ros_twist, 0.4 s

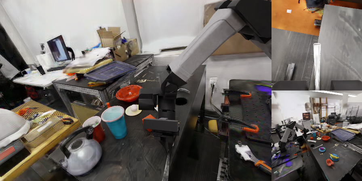R 367 271 14, -12 58 -81, 98 19 0, 5. Camera 229 544 439, 55 -69 -47, -83 -51 -22

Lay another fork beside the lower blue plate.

twist: {linear: {x: 0.002, y: -0.013, z: 0.092}, angular: {x: 0.08, y: -0.15, z: -0.02}}
gripper: {position: 0.000}
